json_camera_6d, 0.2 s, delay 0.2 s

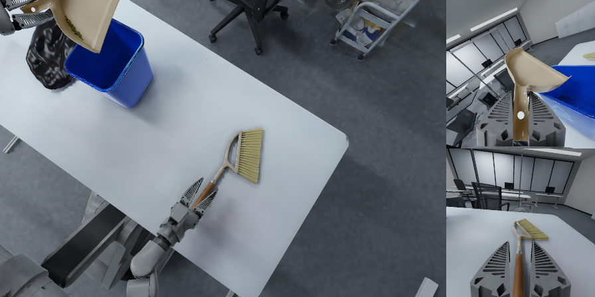R -54 139 1015, 55 -64 54, 82 55 -19, 58. L -535 -440 857, 76 -45 46, 32 89 34, 45. Camera 1104, 0 -18 -98
{"right": {"position": [-0.054, 0.139, 1.015], "rotation": [0.175, -0.545, -0.820, 0.817, 0.545, -0.188], "gripper": 0.058}, "left": {"position": [-0.535, -0.440, 0.857], "rotation": [0.564, 0.115, -0.818, 0.316, 0.885, 0.342], "gripper": 0.045}}

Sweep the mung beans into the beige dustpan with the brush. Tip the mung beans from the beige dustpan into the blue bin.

{"right": {"position": [-0.068, 0.144, 0.969], "rotation": [0.188, -0.543, -0.818, 0.821, 0.544, -0.173], "gripper": 0.072}, "left": {"position": [-0.524, -0.440, 0.832], "rotation": [0.673, 0.213, -0.708, 0.219, 0.857, 0.467], "gripper": 0.034}}
